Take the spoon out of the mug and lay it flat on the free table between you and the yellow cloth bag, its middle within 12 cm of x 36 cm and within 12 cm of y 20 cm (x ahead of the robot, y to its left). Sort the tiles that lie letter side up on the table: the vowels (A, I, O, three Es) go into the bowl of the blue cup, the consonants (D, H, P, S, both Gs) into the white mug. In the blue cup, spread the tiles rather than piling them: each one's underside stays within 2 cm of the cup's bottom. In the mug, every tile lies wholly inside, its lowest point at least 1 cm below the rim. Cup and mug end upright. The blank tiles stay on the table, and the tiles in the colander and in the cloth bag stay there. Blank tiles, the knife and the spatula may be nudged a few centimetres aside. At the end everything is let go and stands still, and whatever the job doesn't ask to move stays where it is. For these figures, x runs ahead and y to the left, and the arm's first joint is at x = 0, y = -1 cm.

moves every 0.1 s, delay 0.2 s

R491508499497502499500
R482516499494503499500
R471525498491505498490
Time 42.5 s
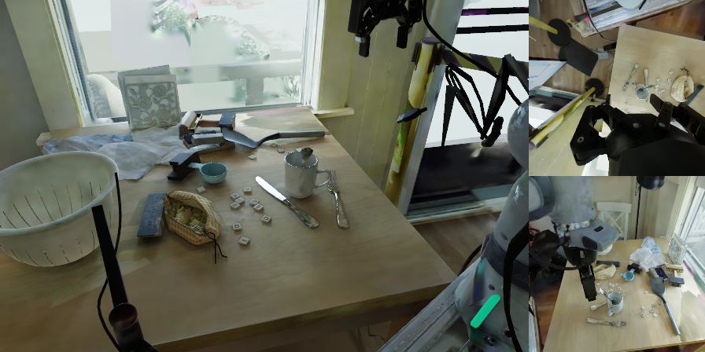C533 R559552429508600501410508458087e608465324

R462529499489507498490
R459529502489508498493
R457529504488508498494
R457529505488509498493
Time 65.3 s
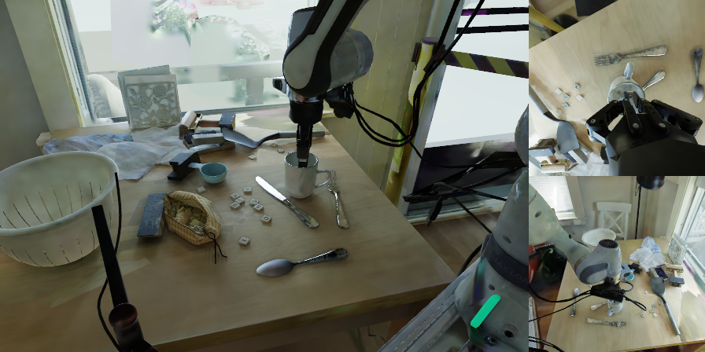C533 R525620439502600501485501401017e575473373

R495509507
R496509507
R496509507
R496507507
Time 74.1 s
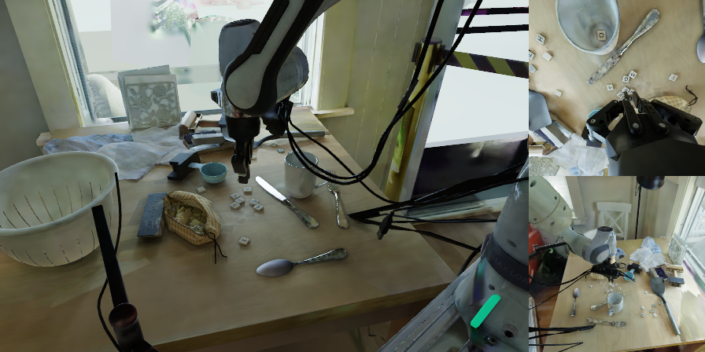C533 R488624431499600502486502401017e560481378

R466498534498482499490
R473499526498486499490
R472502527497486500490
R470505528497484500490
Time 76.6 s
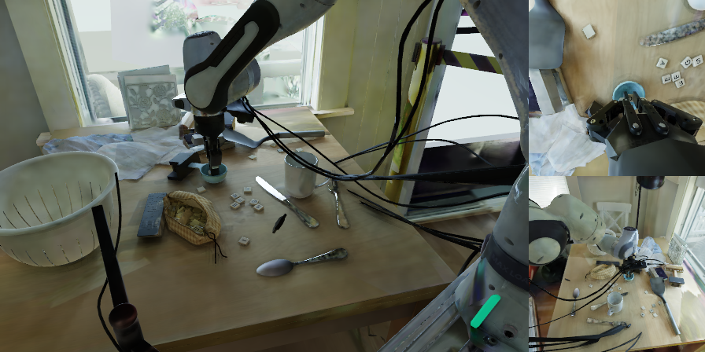C533 R467635455501600501532501405017e548507395

hold
hold
R500500498
R500499498
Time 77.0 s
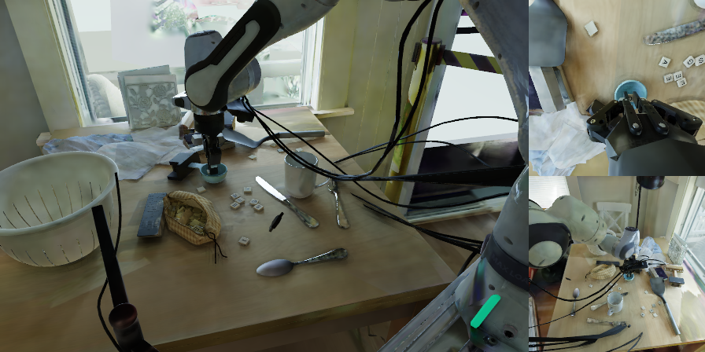C533 R467635456499600500533501405017e549507396

hold
hold
hold
hold
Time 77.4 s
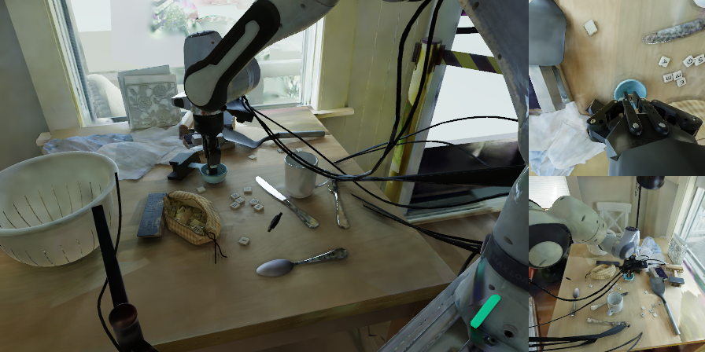C533 R467635456499600500533500406017e549507396

R501499499500501499514
R501499499500501499512
R500490499500499500512
R500481498
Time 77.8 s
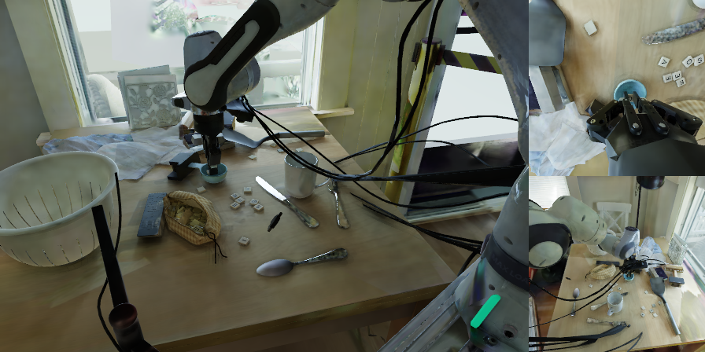C533 R467634456500600500533500406021e549507396

R506476489500494500500
R512473479500489500500
R522478467500485499508
R531485457500483499508
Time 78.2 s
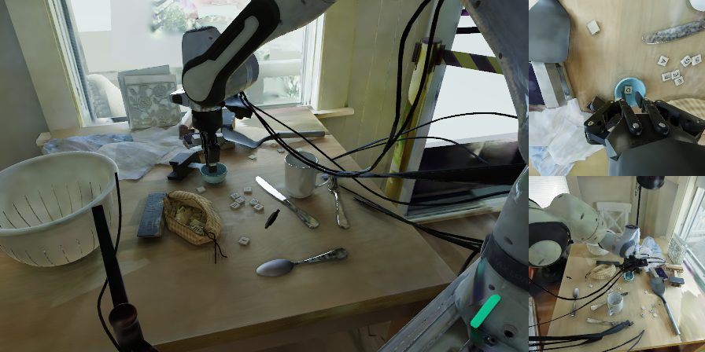C533 R466631456499600500535500406029e550506395

R534491456500484499505
R535496456501483500500
R536500455502482501500
R535501458502483501500
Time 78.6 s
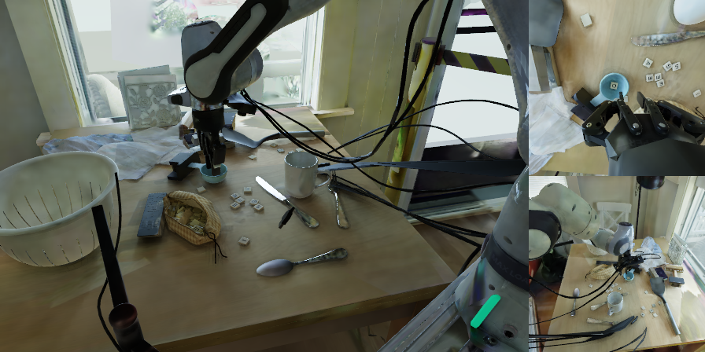C533 R469628445501600498549498413037e552499392

R535503458502483502500
R533504461502484502500
R530503466502486502500
R525507475502487502500
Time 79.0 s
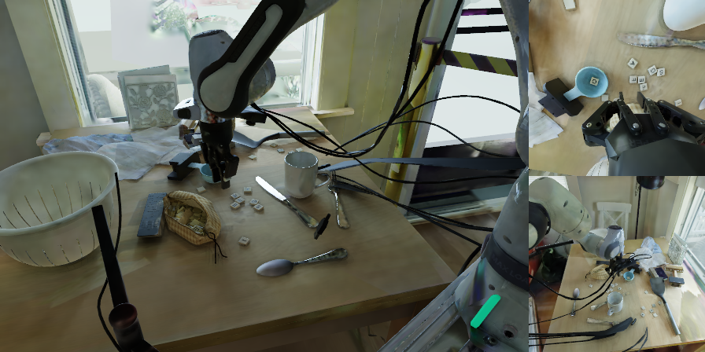C533 R476631434501600498563498422037e555493389

R519509483501489502500
R514509490501491502500
R510509494501493502500
R507510497501495502500
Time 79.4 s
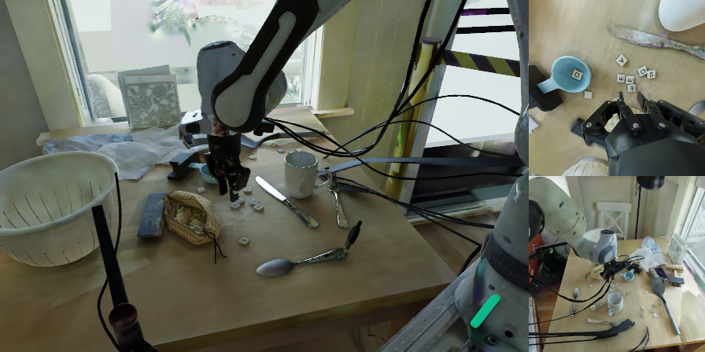C533 R480634426502600498572498430037e557491388

R505511498501496502500
R504512498501497502500
R504513499501497502500
R503513500501497502500
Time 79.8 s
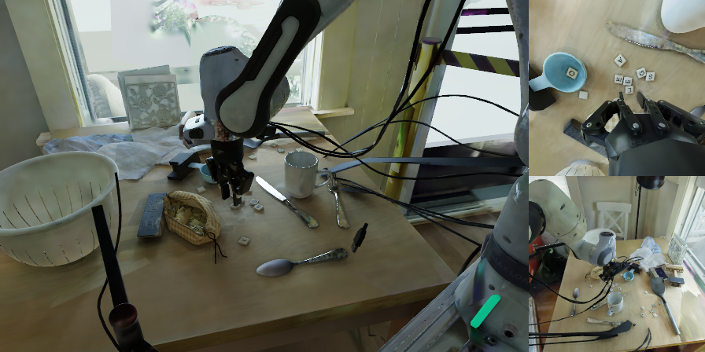C533 R482637425502600499575497434037e557491389

R503512501501497502500
R503509502502498502500
R502506503502498503500
R502503503502499503500
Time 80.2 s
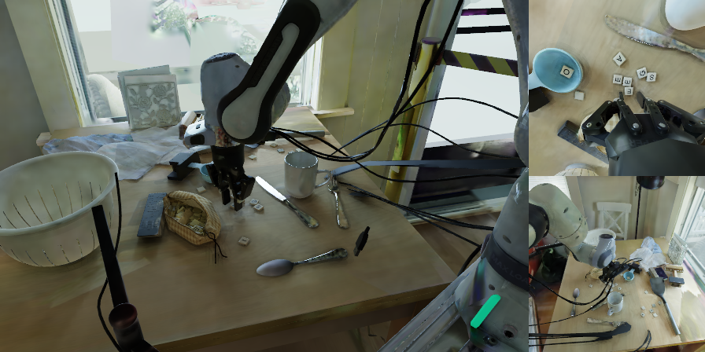C533 R482639424502600498576497435037e556493390

R502502503
R503502502
R503502502
R504502500
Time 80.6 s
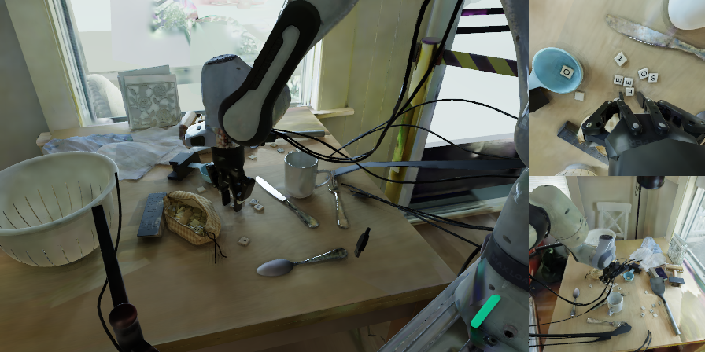C533 R482640425501600499576498435037e556493390

R504502499
R503500499
hold
R501498500
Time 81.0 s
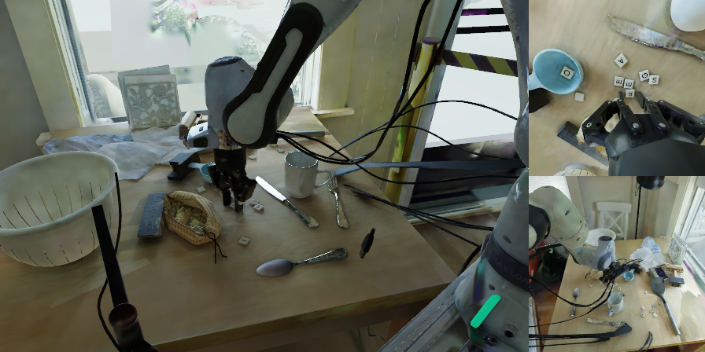C533 R482641425500600500577500436037e556493390

R501498500
R501498500
R501499500500500499462
R501499500500500499462
R501499499500500499466
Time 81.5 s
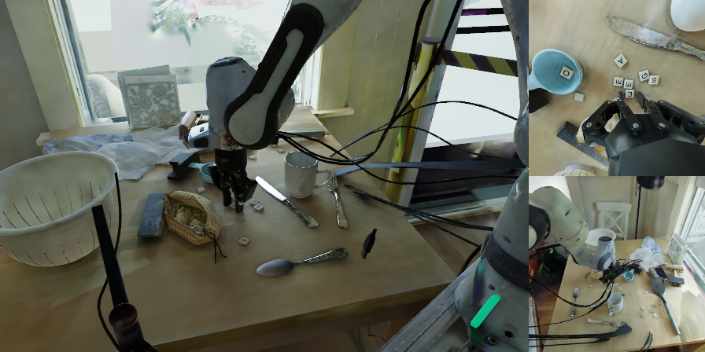C533 R482641425500600500577500436035e556493390

R502498498500500499477
R502498498500500499483
R502498498500500499483
R502489498500500499483
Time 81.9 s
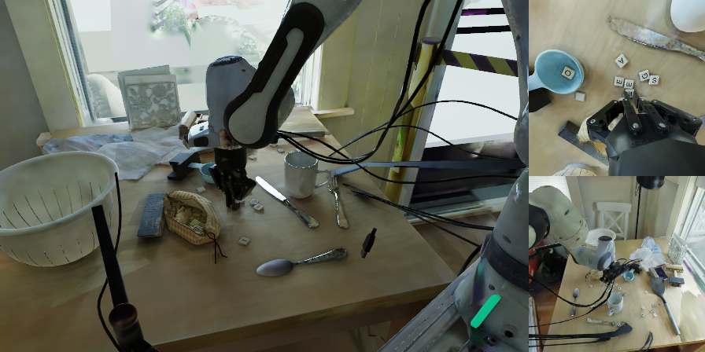C533 R482640426499600500577501436017e557493390

R502480498
R497474507499504499490
R494470515499508499490
R488472525498513499490
R482475533498516499490
R478480533497517499490
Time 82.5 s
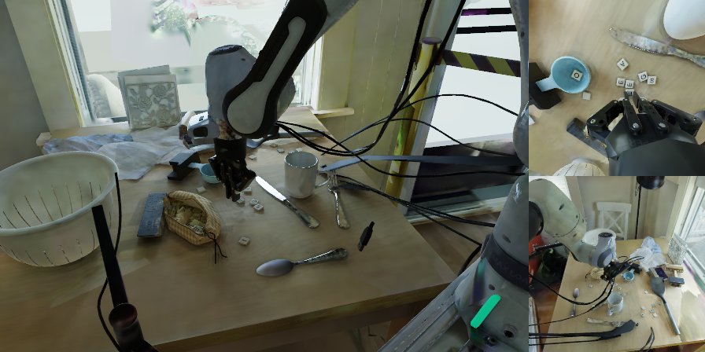C533 R482634429499600502575502434017e558490388

R475485536497518499490
R473491538497519500490
R472496538497518500490
R472502539497518500490
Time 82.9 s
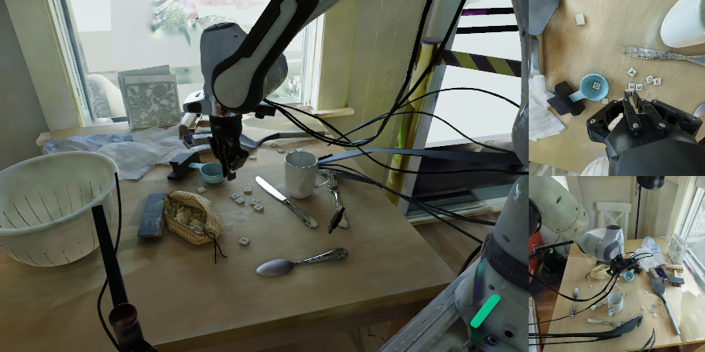C533 R479626439500600503564502423017e559490389

R472506537497517499490
R473508533497516499490
R476509522497511499490
R478514515497509500490
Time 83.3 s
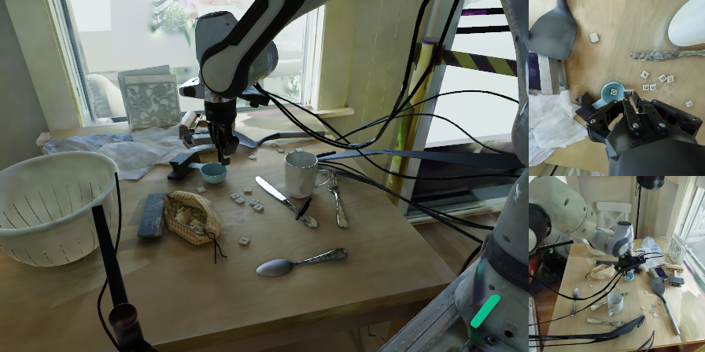C533 R475624451500600503551502414017e557494392

R481518510497508500490
R484517507497507499490
R487518503497505499490
R489517500497504499490
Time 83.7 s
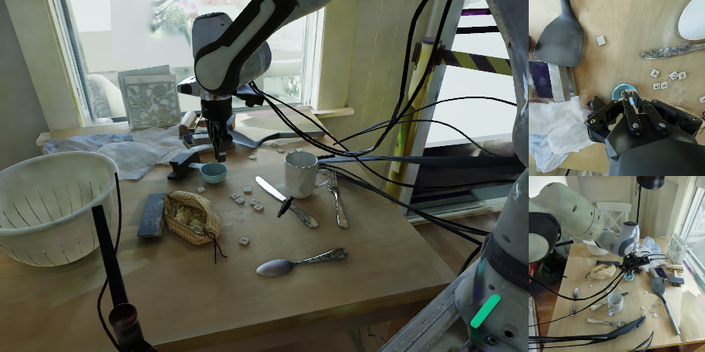C533 R472626457499600502544502410017e555499395

R491516498497503499490
R492515497498503499490
R492515497498502500490
R491515497
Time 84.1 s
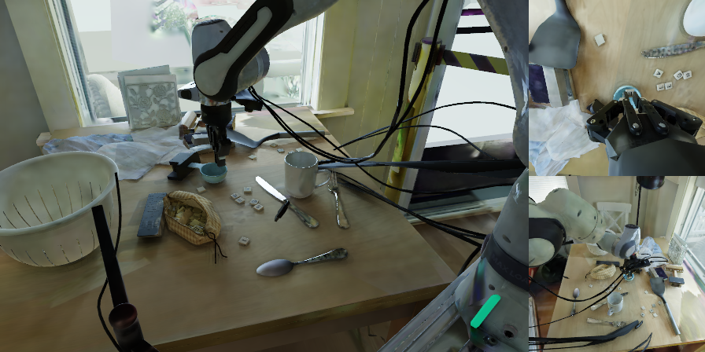C533 R472629457500600501542501409017e554502396

R491514498
R490511499
R490509500
R490507500
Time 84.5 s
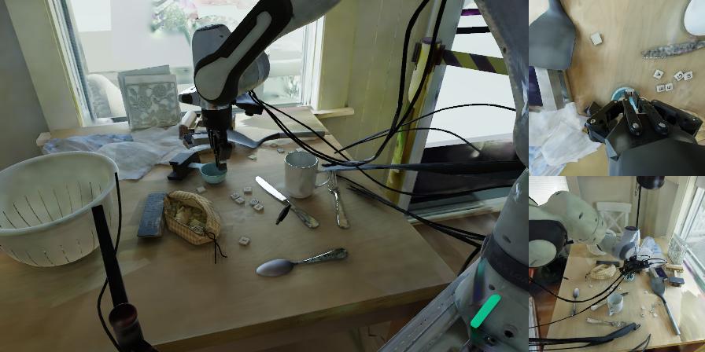C533 R472632457501600500542500409017e553503397

R489506500
R489506500
R490506500
R492506500
R496505500
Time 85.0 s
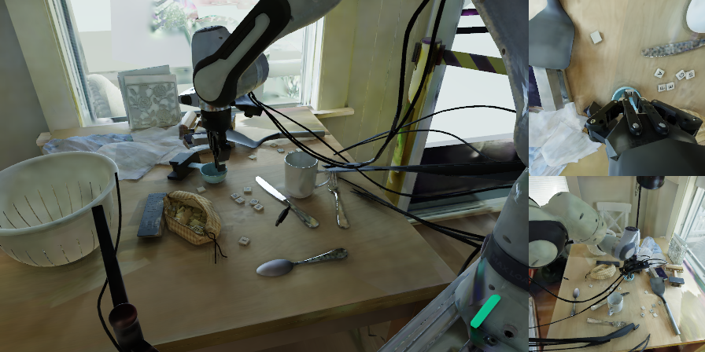C533 R471632457500600500541500409017e552504397

R499502501
R501499502
R501497501
R501497500
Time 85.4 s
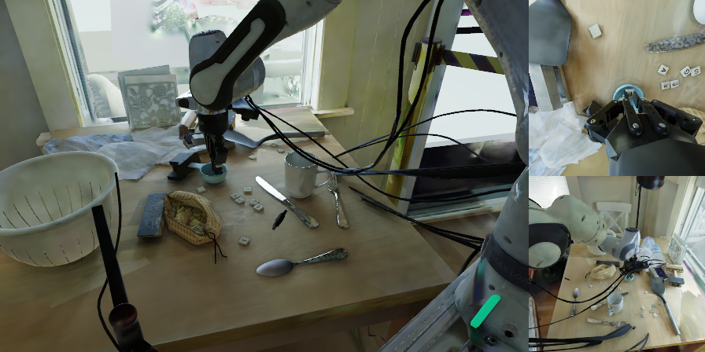C533 R470634456500600500541500409017e551506397

R502498499
R502498498
R502498498
R502498498
R502498498
R502498498
R502498498
R502498498
R502498498
R502498498
R502498498
R502499498
R502499498
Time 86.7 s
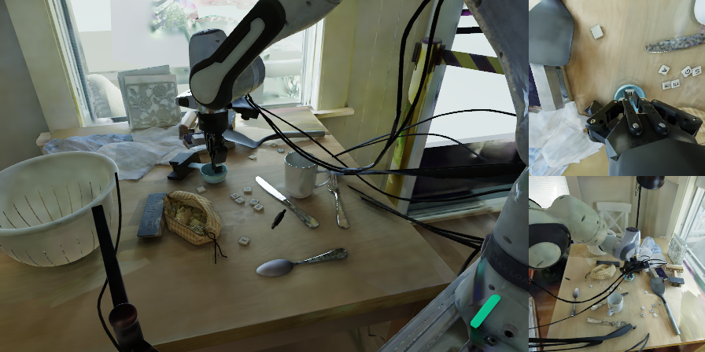C533 R469634457500600500540500408017e551506397

R502500498
R501500498
hold
hold
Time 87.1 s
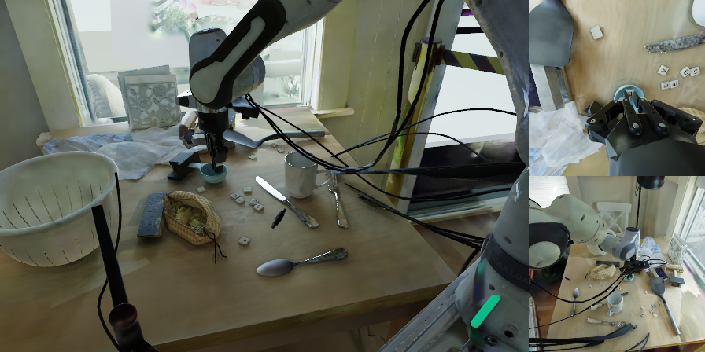C533 R470634457500600500540500409017e551506397

hold
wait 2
R500500501500500500514
R500500501500500500512
R500491501500501500512
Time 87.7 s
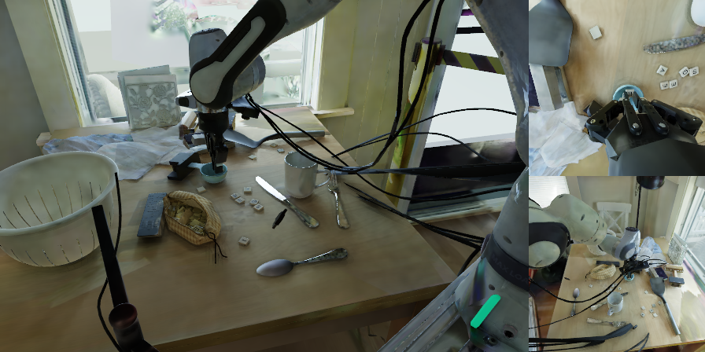C533 R470634456500600500541500409017e551505397

R501481500500503500500
R509477496500506500500
R517476491500509500500
R529485483500512499508
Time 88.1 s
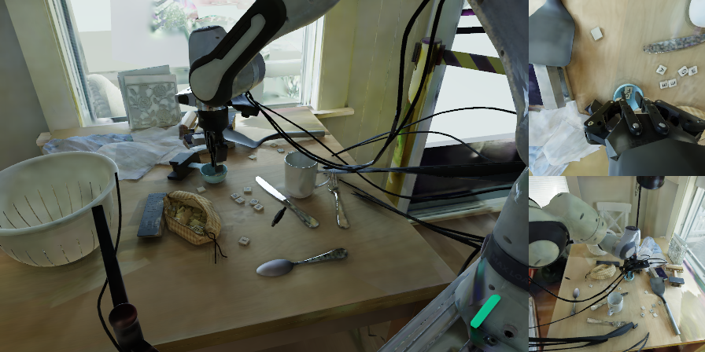C533 R470631457500600500539500408029e552504396

R538494477500514499508
R538500477500514500506
R540508478501515501500
R539513480501515501500
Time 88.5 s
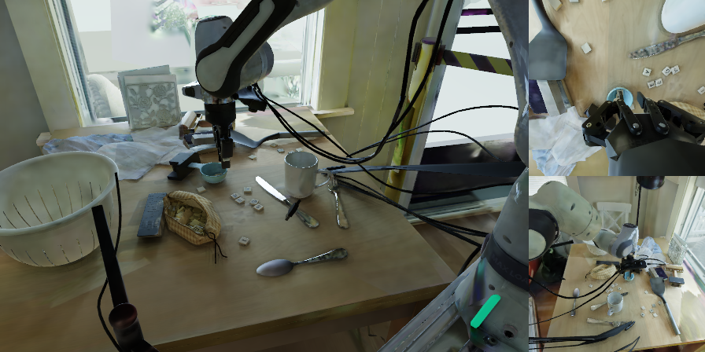C533 R476627452501600499529499404037e555497393

R537514483502515501500
R526510488502511501500
R519511492502509501500
R512511496502508502500
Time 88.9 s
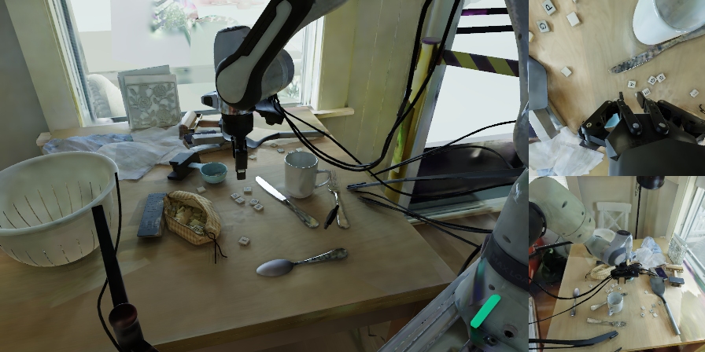C533 R487631445502600498515498401037e559492391

R509512498502508502500
R506510500502506502500
R503510502502505501500
R499510504502503501500
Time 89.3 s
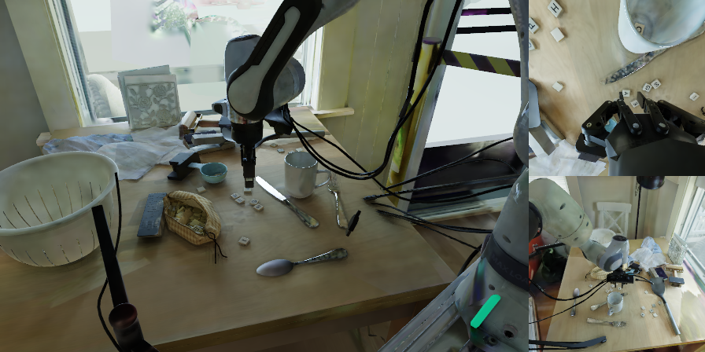C533 R492635442501600498507498400037e559491390

R497510505502503501500
R495512506502502501500
R494514506502502501500
R494517506502502501500
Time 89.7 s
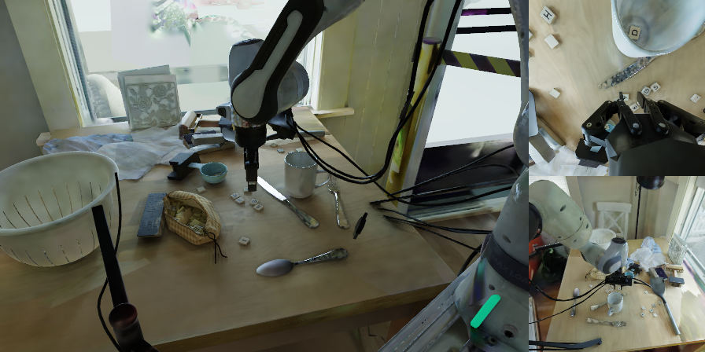C533 R494636441501600498504498400037e559491390

R493515506502501501500
R493512507
R492509507
R492507508503500501500
